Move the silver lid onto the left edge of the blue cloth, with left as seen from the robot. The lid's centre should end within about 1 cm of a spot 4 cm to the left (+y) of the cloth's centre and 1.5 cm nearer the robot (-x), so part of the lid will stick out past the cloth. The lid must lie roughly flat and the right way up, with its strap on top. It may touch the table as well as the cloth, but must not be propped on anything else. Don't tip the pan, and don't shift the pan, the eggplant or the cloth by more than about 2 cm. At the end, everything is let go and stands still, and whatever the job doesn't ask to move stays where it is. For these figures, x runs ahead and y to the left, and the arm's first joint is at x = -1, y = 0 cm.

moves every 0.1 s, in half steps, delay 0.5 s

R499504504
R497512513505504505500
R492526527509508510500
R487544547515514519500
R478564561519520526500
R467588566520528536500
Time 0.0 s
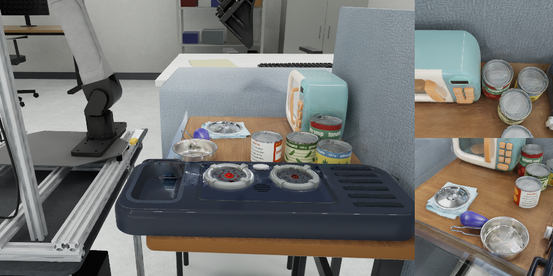C522 R524520439572569498496501400074

R455610567518536545500
R441626567515542552500
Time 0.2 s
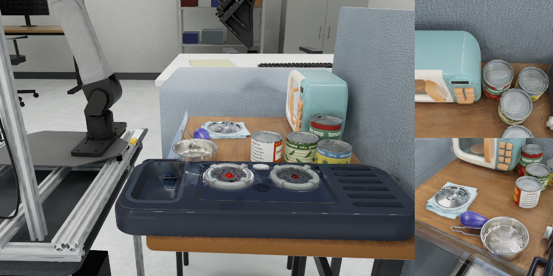C522 R524520440573569499496503400074

R430630565509546553500
R424624559505550550500
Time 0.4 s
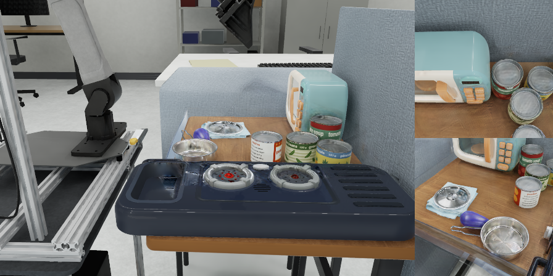C522 R524520446572569501495507400074

R420618551499552546500
R417610540492552541500
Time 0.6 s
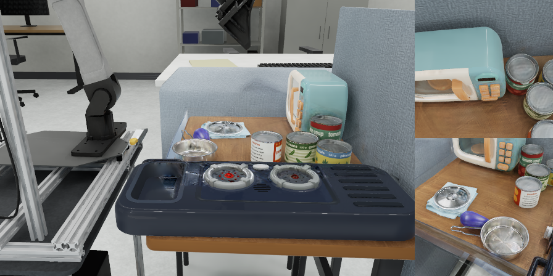C522 R523524453569572502490513401074

R419604529486552534500
R422594520483550529500
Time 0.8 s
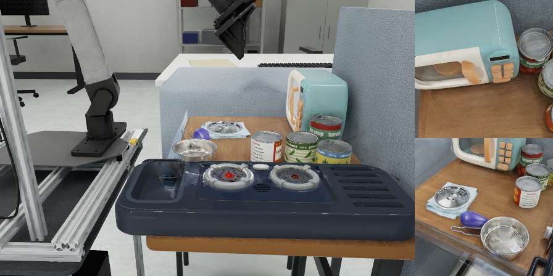C522 R520531460562579501481516403074

R426584509479546522500
R434574498478542518500
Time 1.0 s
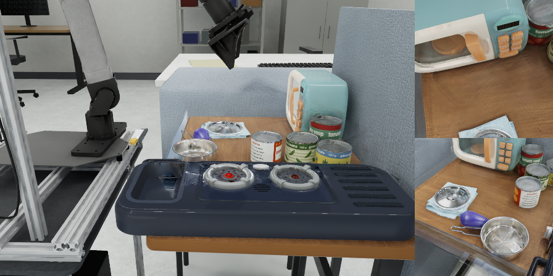C522 R515537467554584498472516405074

R442564490477536514500
R450556484478530512500
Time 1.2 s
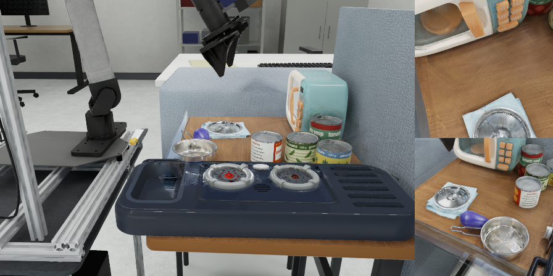C522 R511543472548587493462514408074

R459548477480522511500
R468540471482516511500
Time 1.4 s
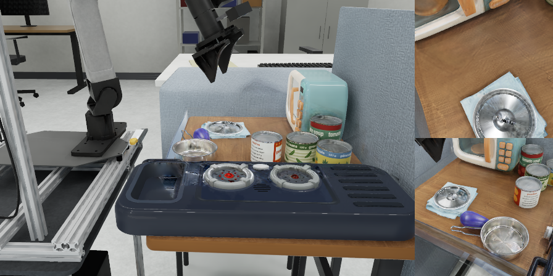C522 R506548476544589487454510412074

R474534470482510511500
R474532471483506513500
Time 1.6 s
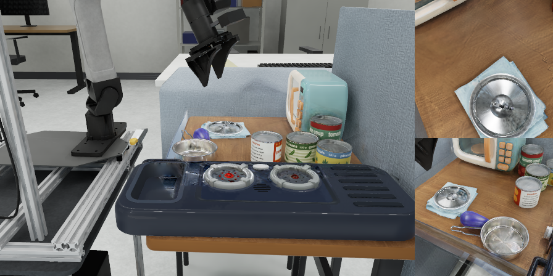C522 R503551478541589481446507416074

R473532474483504513500
R473532474483504515500
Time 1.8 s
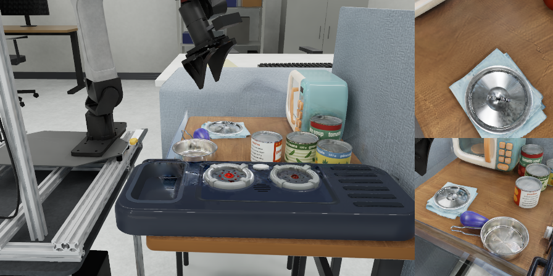C522 R501552479541589479443507418074

R476528477486502512500
R484516486492502508500
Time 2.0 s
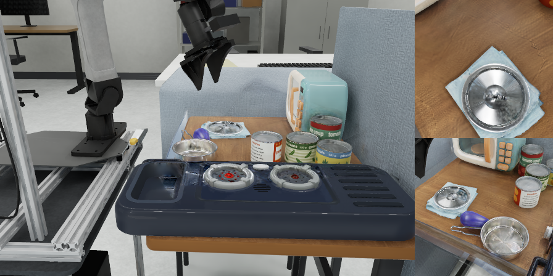C522 R501553478541588477441507420074

R492504494
hold
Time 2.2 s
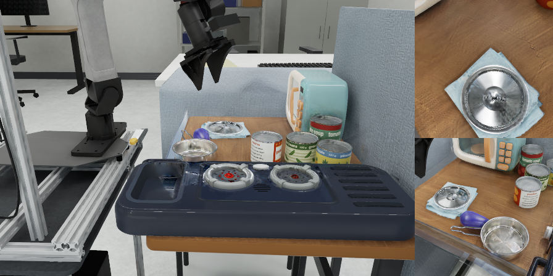C522 R501553478540588476440506420074

hold
R503498503
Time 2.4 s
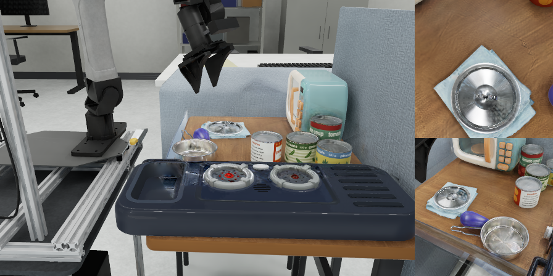C522 R498556475536589471439499421074

R503498503
R503498503
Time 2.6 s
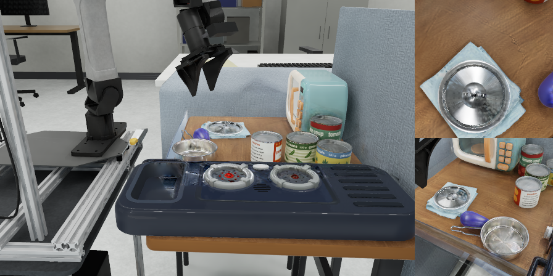C522 R498557475535589470439497421074

R503498503
R503498503
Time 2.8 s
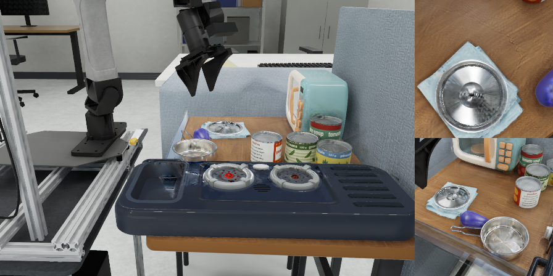C522 R497557475535589470439497421074

R503498503
R503498503
R503498503
R528510489501502498460
R552524477503506495460
R556524476503506495475
R560534475504506493500
R555540480504502493509
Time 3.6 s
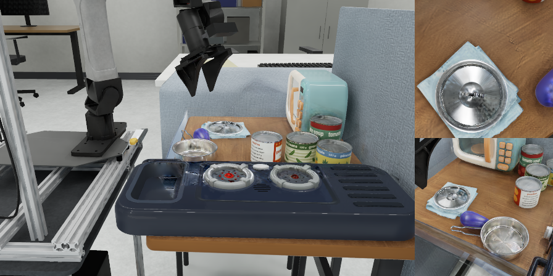C522 R497557475535589470439497421074

R551544481504502493500
R540534486505500495500
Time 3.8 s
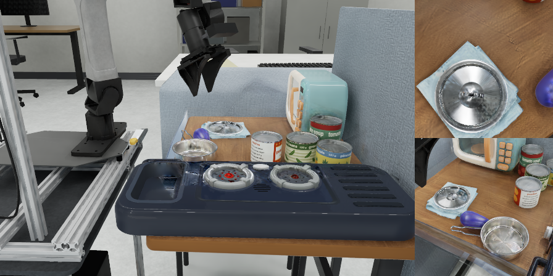C522 R499558473534589469438496422038

R533530494504500493500
R528528497504500493500
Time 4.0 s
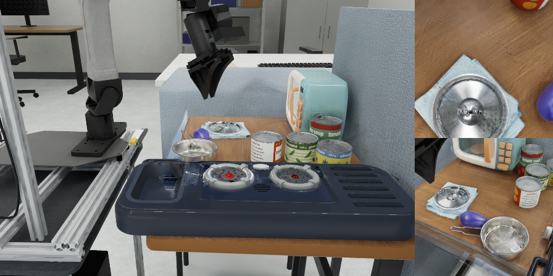C522 R504560471534588468434497425037

R524532496505500495500
R520530491
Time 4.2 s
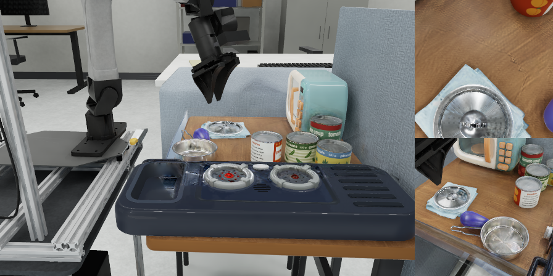C522 R507563469534588467433498426034

R518526491503500497500
R517522494
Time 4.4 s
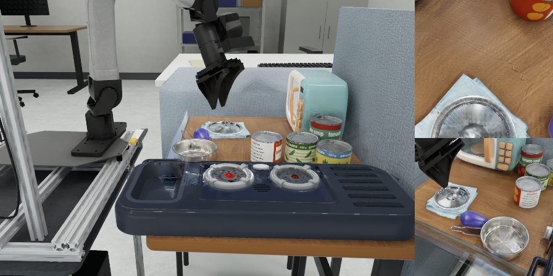C522 R509565468535588467433499426034

R515524494503500497500
R515524494
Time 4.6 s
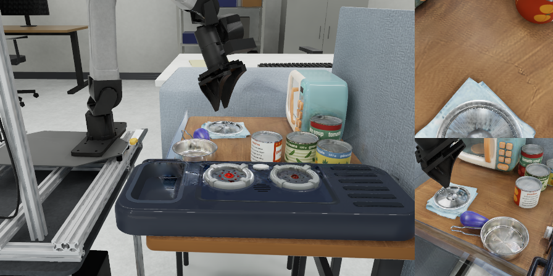C522 R510567468535588467432500426034

R513522493
R509516496
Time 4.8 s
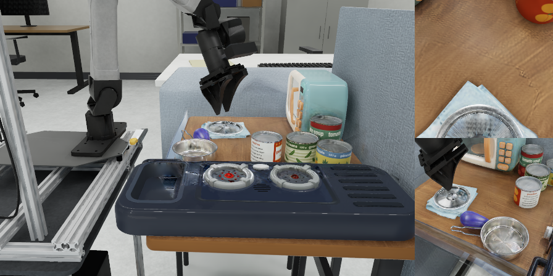C522 R511569467535588467432500427034

R507512496
R503510497
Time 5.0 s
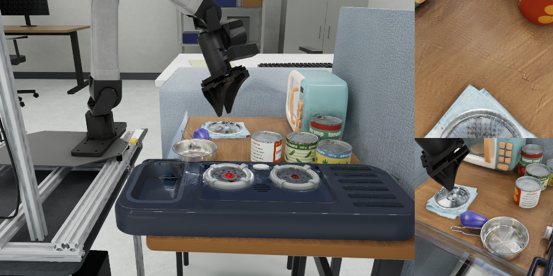C522 R513570467536587467431501427034

R503510495
R501510496
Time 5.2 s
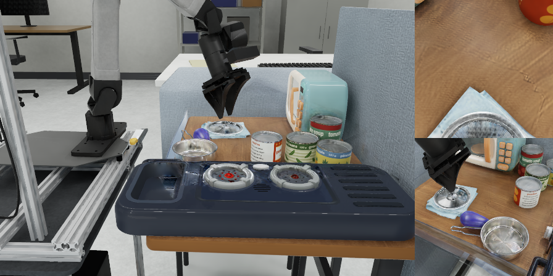C522 R513571467536587467431501427034

R501510496
R501508498
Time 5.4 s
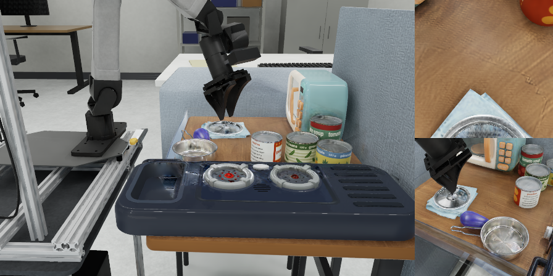C522 R514571467536587467431502427034

R502504501
R501502504
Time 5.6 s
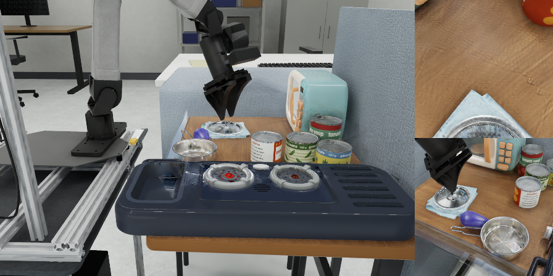C522 R514571467537587468431502427034

hold
hold
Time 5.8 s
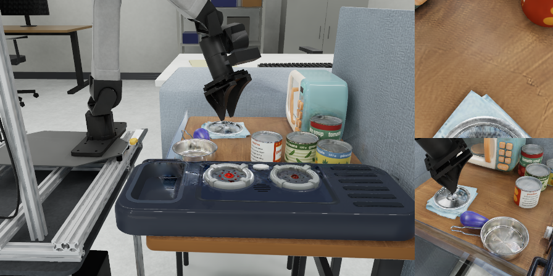C522 R514572466537587467431502427034

hold
hold
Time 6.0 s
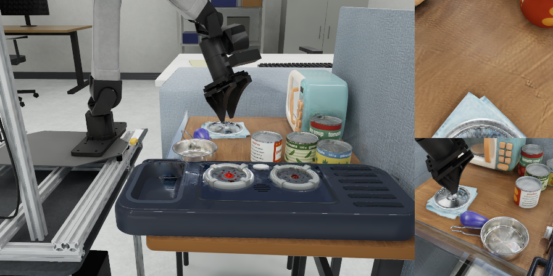C522 R514572466537587468431502427034

R498506499499502502500
R495512497
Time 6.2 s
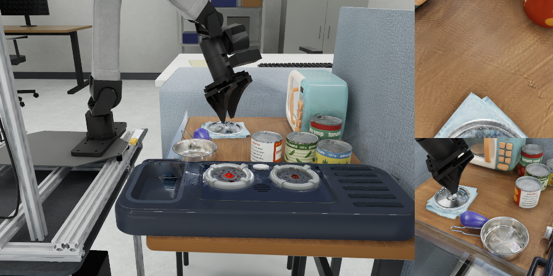C522 R514573466537587468432502427034

R493516498498502507500
R493518498498502507500
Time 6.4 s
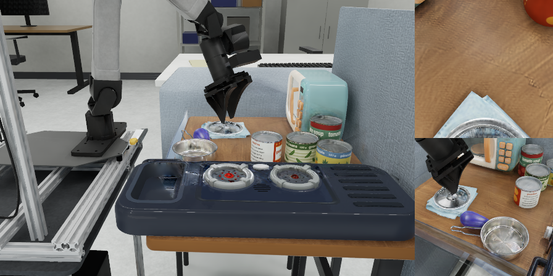C522 R514573466537588469432502427034

R495516497498502507500
R498512499
R500504500
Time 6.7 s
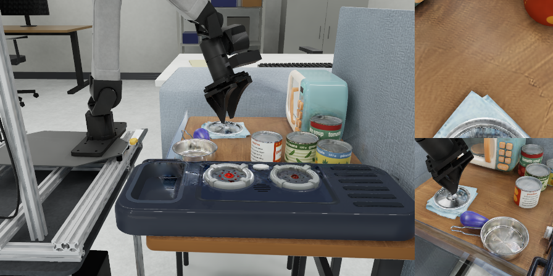C522 R514573466536588468432502427034

hold
hold
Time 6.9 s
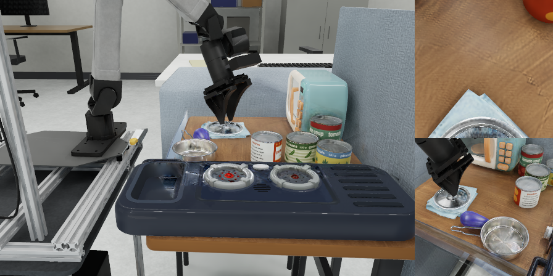C522 R513575466534588468432500427034

hold
R502498500500502500493
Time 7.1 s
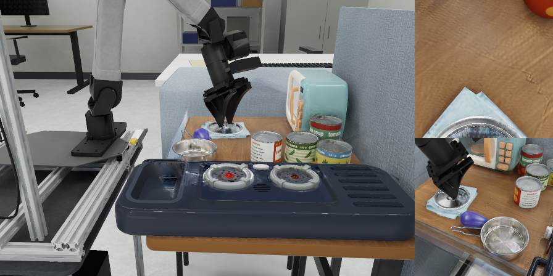C522 R513577466533589467432498427034

R500498500500502500493
R500498500500502500487
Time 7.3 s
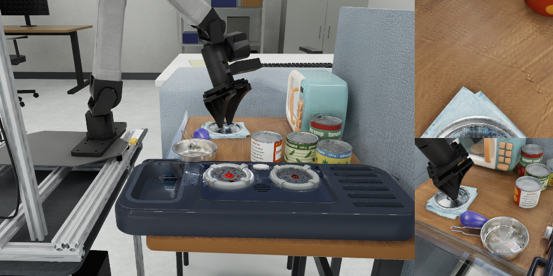C522 R512577466532589467432498427034

R502496500500502500487
R500498500500502500488
R500498500500502500491
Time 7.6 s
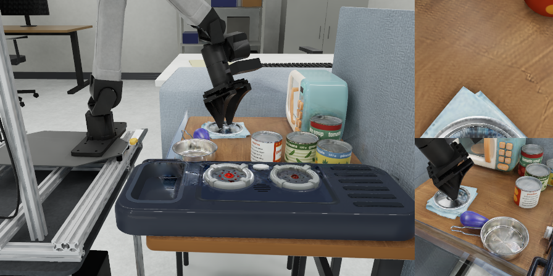C522 R512577466532589467432498427029

R502498500500502500495
R500498500500500500495
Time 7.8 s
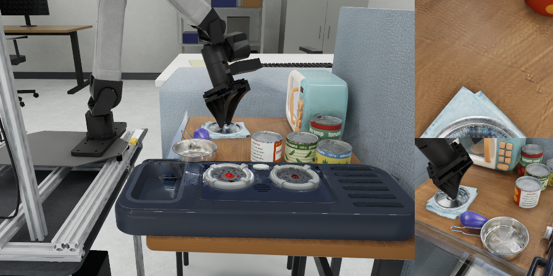C522 R512577466532589467432497427020

R509474504504500491495
R518452506506500482490
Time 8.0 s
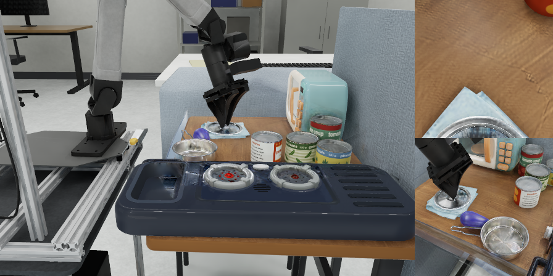C522 R512577466532589467432498427015

R518454506506500484490
R516456506506500484490
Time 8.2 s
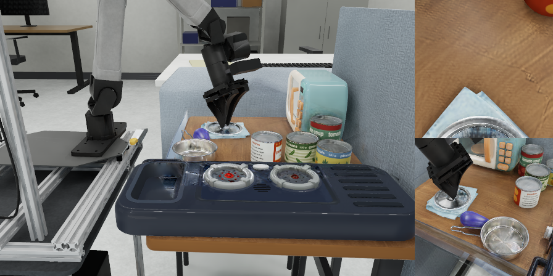C522 R513577466532589467431498427014

R513466503503500487490
R511474503504500491490
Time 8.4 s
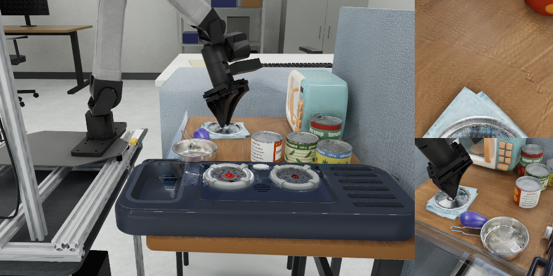C522 R513577466532589467431498427014

R511474501502500491490
R511474501502500491490
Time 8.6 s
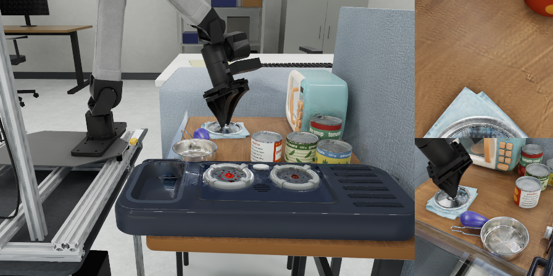C522 R513575466534588468431500427014

R509476502502500491490
R507482502502500493490
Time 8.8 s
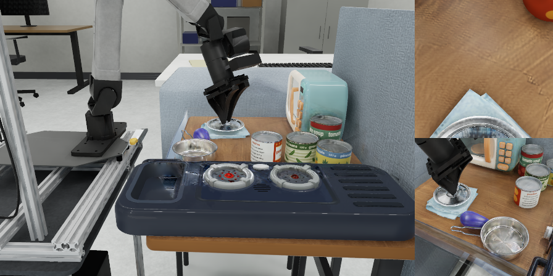C522 R513574466535588468431501427014

R504492499
hold
hold
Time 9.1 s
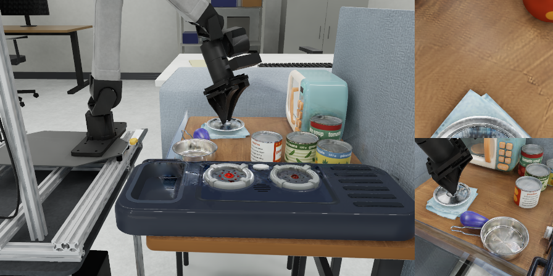C522 R514573466536588469431502427014

hold
R489500521496500507490
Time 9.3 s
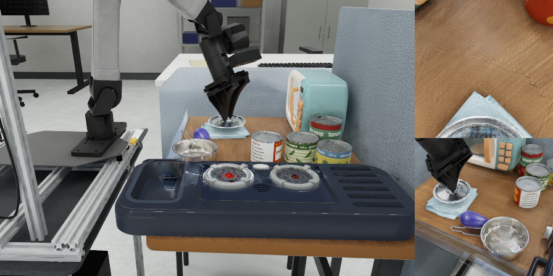C522 R515571467538587470432505427014

R477498539495500512490
R471498549492500517490
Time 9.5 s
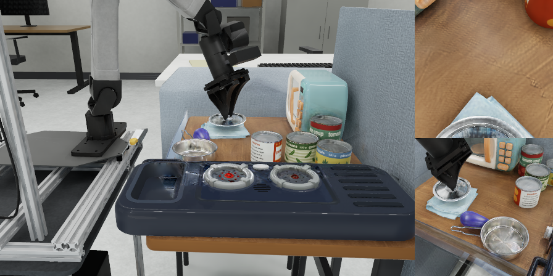C522 R515571467539587470432505427014

R465514534490500519490
R461532516490502517490
R461538508489504515490
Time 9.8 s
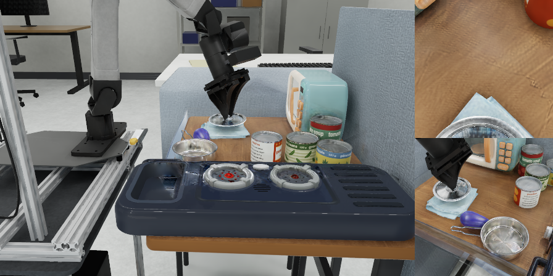C522 R515571467538587470431505428014

R465538509491504513490
R471536507490502511490
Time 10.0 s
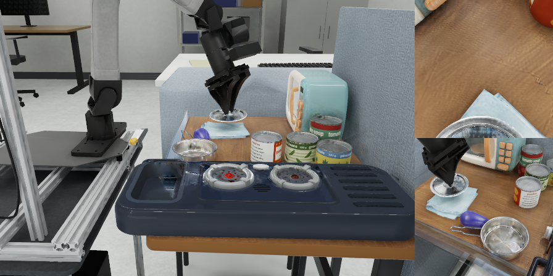C522 R515567472539587471432507427014

R477536500492500510490
R482538494492500508490
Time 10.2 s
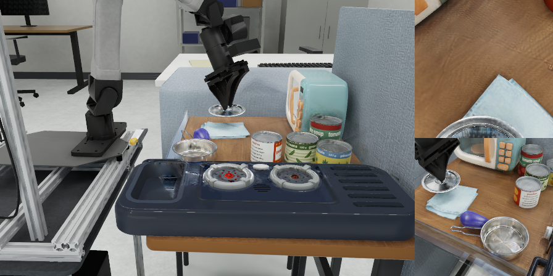C522 R514567475537588471432504427014

R483544492492500508490
R483548492492500508490
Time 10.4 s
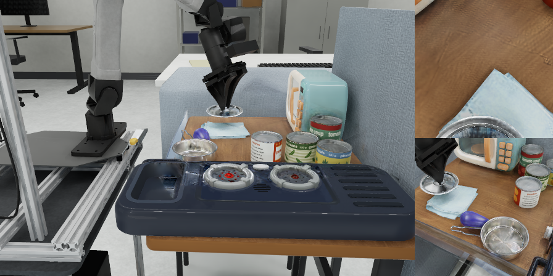C522 R512568476536588470431503427014

R484552494492500508490
R486548495493500506490
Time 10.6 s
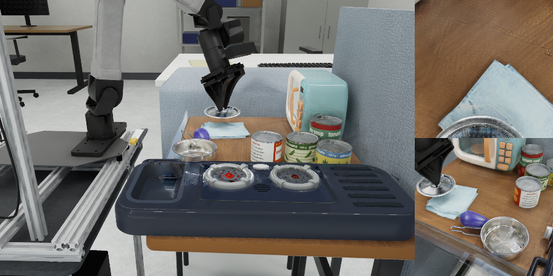C522 R511569477535589470431503428014

R489542497495500503490
R489536497495500503490
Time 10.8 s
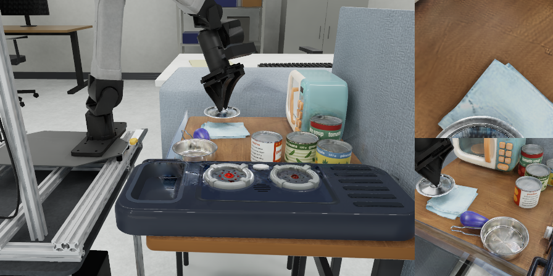C522 R511569477535589470431502428014

R491532496495498503490
R491530496495498503490
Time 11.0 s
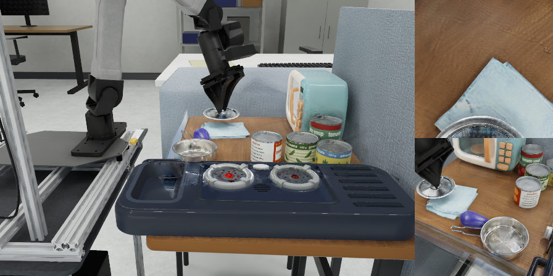C522 R511571476533589469431501428014

R491530496495498503490
R489526497495498503490
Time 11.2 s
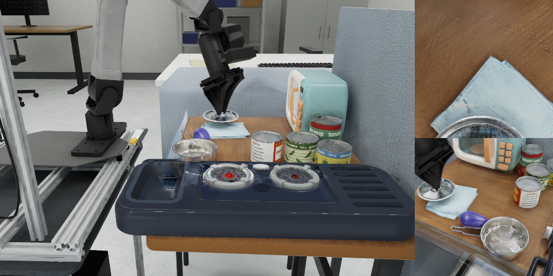C522 R510572476533589469431500428014

R494516500
R499506502
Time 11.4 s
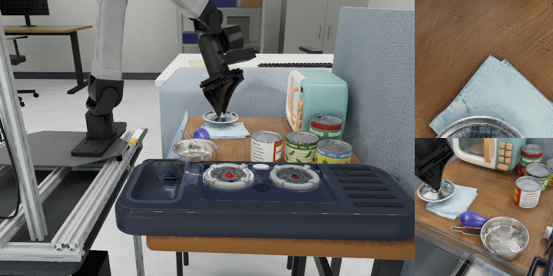C522 R511572476533589469431501428014

hold
hold
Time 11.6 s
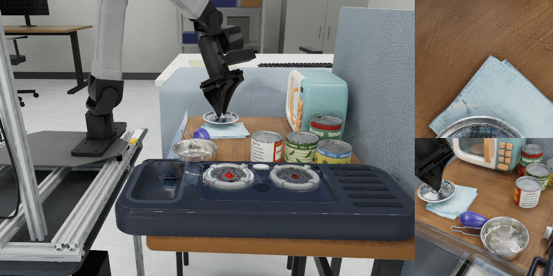C522 R510574476533589468431500428014

hold
hold
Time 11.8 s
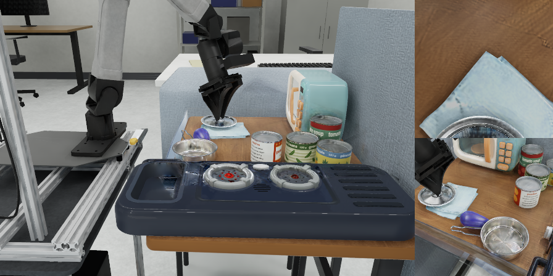C522 R509576476532589467431498427014

hold
R498500499499500502521
